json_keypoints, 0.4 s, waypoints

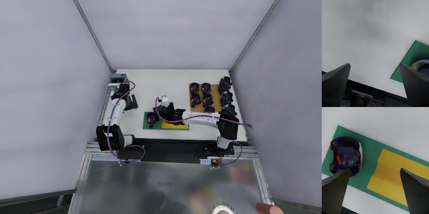R 216 90 123, 67 34 -66, 39 -92 -7, 86. L 242 337 122, 33 18 -93, 39 -92 -4, 84. Camera -182 57 966, 47 5 -88, 4 -100 -3
{"right": {"points": [135.4, 49.4, 201.3, 195.5, 139.0, 126.6, 237.1, 41.6, 118.7]}, "left": {"points": [201.9, 315.8, 232.6, 262.2, 289.5, 119.5, 221.5, 385.4, 123.6]}}

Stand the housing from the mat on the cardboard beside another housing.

{"right": {"points": [126.6, 136.3, 171.3, 192.6, 223.1, 97.9, 229.7, 122.9, 91.0]}, "left": {"points": [206.7, 331.6, 234.0, 263.3, 302.1, 119.2, 227.2, 402.5, 125.4]}}
